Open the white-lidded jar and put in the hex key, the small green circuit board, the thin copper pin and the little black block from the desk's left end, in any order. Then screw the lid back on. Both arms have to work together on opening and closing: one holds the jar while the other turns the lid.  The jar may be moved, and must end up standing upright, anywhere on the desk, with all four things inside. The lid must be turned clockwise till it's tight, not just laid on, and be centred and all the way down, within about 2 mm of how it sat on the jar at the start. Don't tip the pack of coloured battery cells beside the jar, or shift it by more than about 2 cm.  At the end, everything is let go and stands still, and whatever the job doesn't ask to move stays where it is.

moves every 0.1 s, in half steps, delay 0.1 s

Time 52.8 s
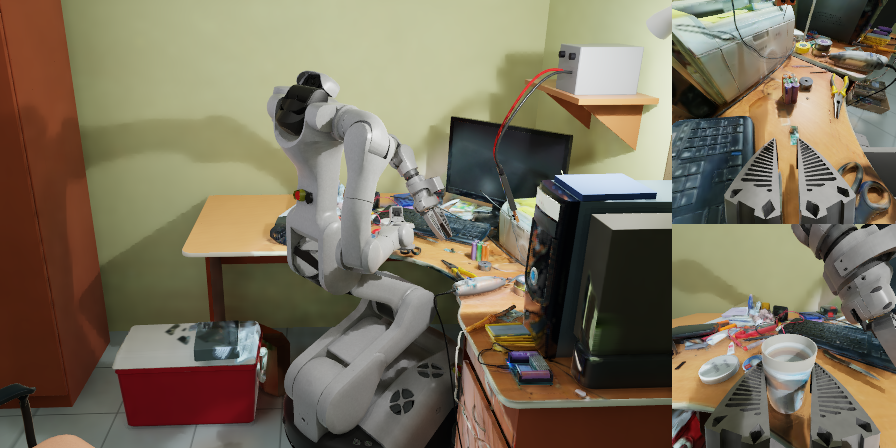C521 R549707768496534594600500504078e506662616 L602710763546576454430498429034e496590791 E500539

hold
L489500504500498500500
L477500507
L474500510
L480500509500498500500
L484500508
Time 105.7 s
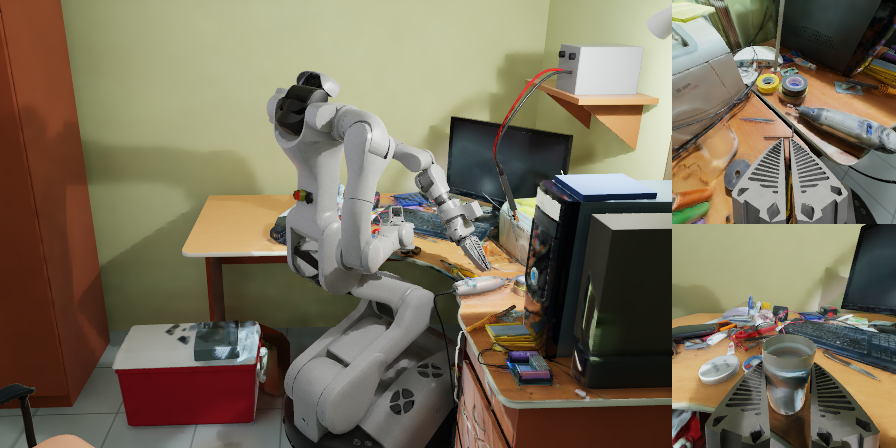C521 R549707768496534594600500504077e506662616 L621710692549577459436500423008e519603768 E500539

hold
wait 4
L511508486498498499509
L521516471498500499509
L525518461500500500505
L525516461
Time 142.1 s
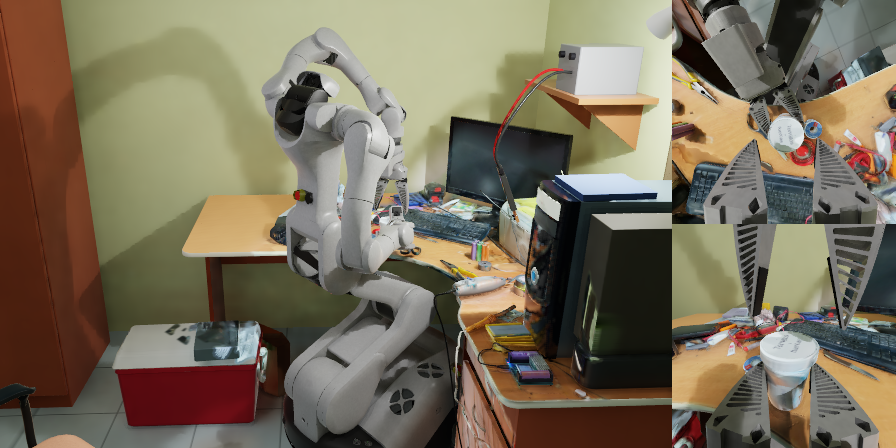C521 R549707768496534594600500505075e506662616 L551685764500600502407499538101e493535774 E500539

L498488496
R500502500 L500494497
R500502500503500500490 L500498497
L498500496
L500500497
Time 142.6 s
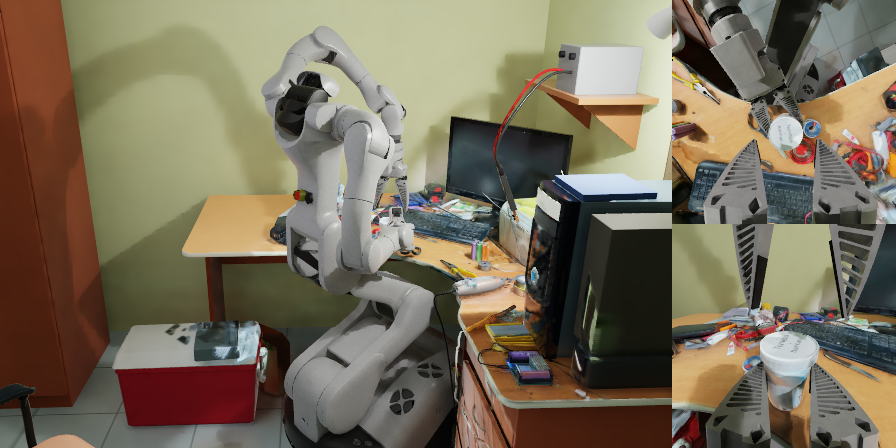C521 R549707768496534594600499505075e506662616 L551683764500600501407499538101e493534774 E500539

hold
hold
hold
hold
R501502498500500500524
R501502498500500500524
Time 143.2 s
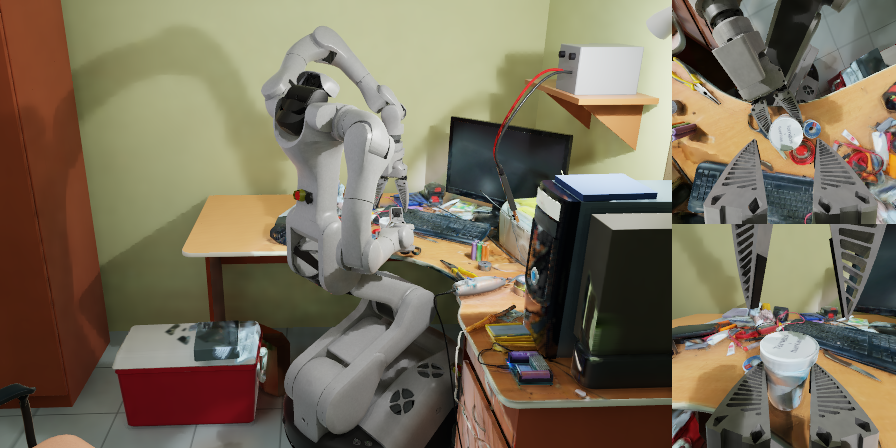C521 R549707768496533594600500505076e506662616 L550683763500600501407499537101e492534774 E500539

R501500498500500500521
R503502500
hold
hold
hold
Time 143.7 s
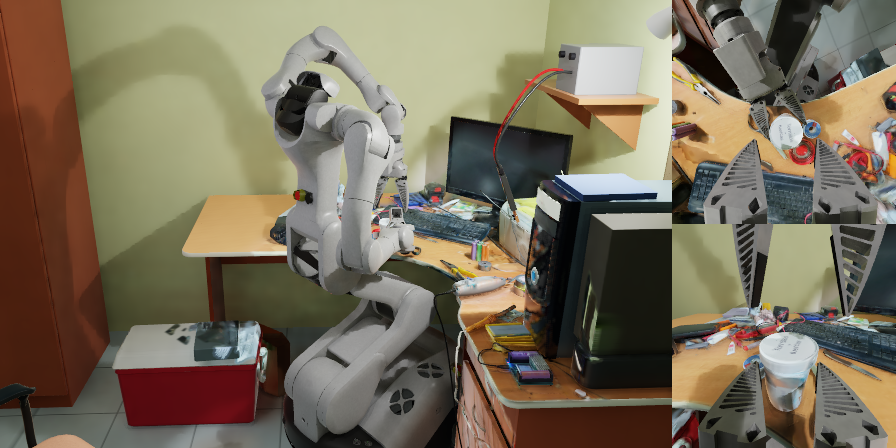C521 R549707768496533594600500505096e506662615 L550683763500600501407499537101e492534774 E500539

R501488473
R503480451
R495486445
R492496468
R493496474
R497492472
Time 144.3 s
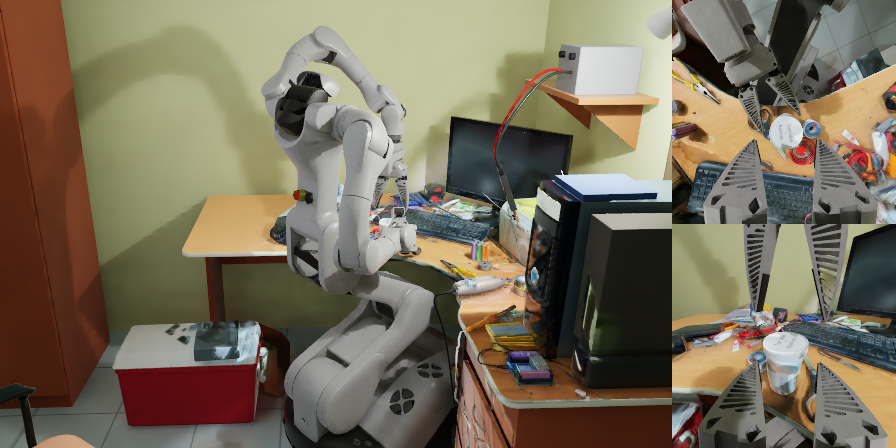C521 R551703758496533594600499504096e504659608 L550683763500600501407499537101e492534774 E500539

R494492472
R493494477
R494496482
R496496486
R496496489
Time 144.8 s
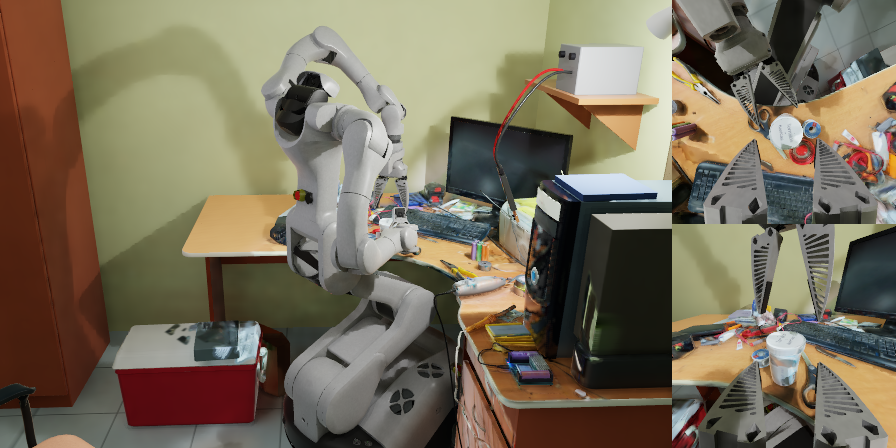C521 R551702753496533594600499504096e503658604 L550683763500600501407499537101e493534774 E500539

R497496488
R497496488
R494496488
R495498493
R495500496
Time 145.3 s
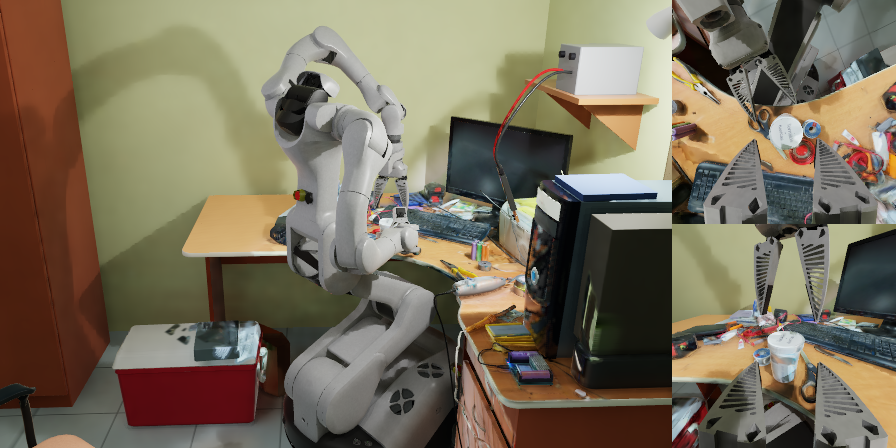C521 R551701750496533594600499504096e502657602 L550683763500600501407499537101e493534774 E500539

hold
hold
hold
hold
hold
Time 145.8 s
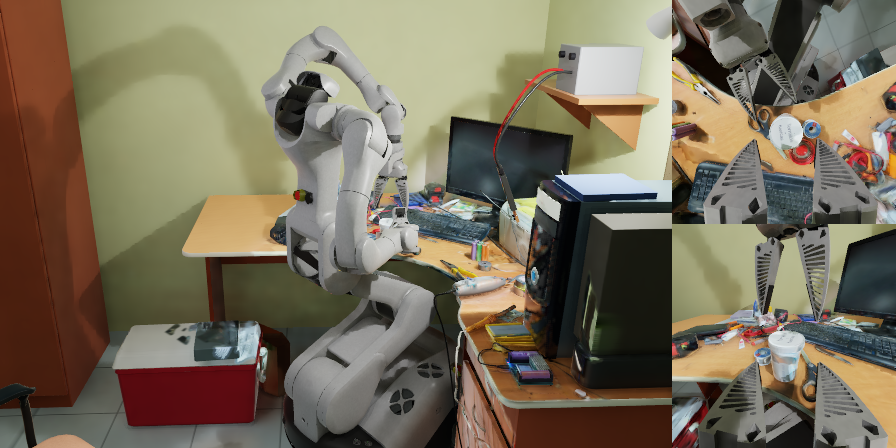C521 R550701750496533594600500505096e502656602 L550683763500600501407499537101e493534774 E500539

hold
hold
hold
hold
hold
